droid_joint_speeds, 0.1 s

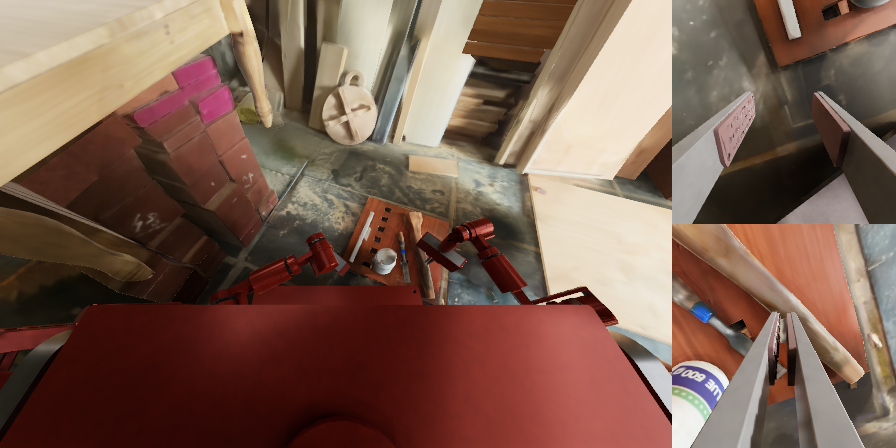R joints 124 -64 -121 -71 29 88 64, 424 -410 125, 9 -11 -99, -73 -68 1, 5. L joints -101 -112 153 -72 4 86 -22, 398 13 180, 16 -15 -98, -68 -73 0, 45. Torso joints 160. Base. Camera 115 2 928, 53 0 -85, 0 -100 0

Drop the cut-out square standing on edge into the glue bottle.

[0.31, -0.35, -0.06, -0.30, 0.02, 0.71, -0.03, 1.00, 0.00, 0.00, 0.00, 0.00, 0.00, 0.00, 0.00, 0.52, 0.000, 0.000, 0.000, 0.00]
